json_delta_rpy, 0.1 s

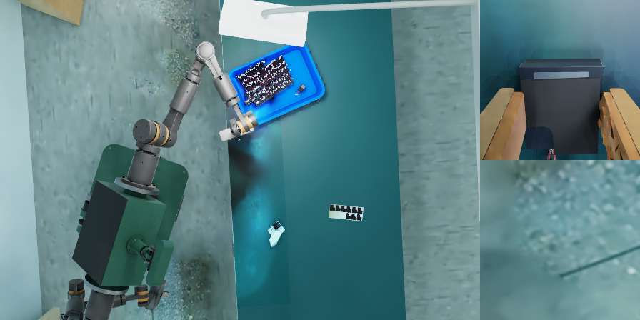R 307 -417 -416, 16 0 -99, 0 -100 0, 72. L 447 504 22, 0 0 -100, 79 61 0, 22. Base. Camera 509 452 1976, -1 -3 -100, 95 31 -2

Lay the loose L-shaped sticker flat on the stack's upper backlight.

{"left": {"grip": 0.30}}
